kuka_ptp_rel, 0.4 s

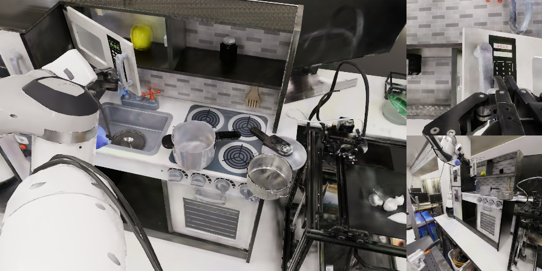R joints 28 -3 1 -109 -70 143 83, 656 271 813, 90 -14 -42, 16 99 0, 7. Camera 51 -51 1294, 68 12 -73, 17 -99 0

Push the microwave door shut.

PTP_REL {A1 -3.23, A2 3.67, A3 -3.62, A4 3.12, A5 2.79, A6 8.51, A7 -6.02}
GRIP(7.5)
